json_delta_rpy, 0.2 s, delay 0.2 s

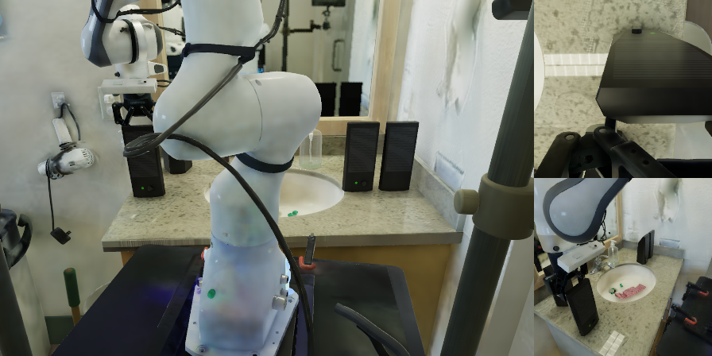R 474 394 170, 2 -2 -100, -17 98 -2, 76. Camera -564 -122 526, 90 14 -40, 15 -99 0

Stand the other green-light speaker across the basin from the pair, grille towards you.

{"arm": {"position": {"x": 0.2, "y": 0.4, "z": 0.0}, "grip": 0.41}}
